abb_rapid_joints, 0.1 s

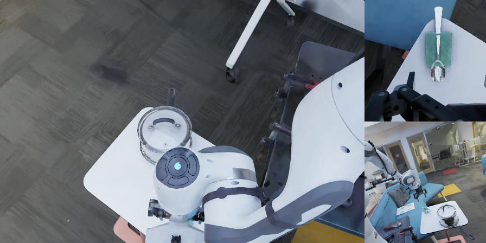R joints 78 38 -28 -120 36 149 97, 383 413 156, -1 -1 -100, 97 26 -1, 90. Camera 313 594 974, 17 -47 -87, -94 -34 0
MoveAbsJ [77.9,38.3,-28.1,-119.9,36.0,148.8,97.0], vmax, fine, tool0;
g_MoveTo 90.2;

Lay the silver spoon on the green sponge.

Stop;
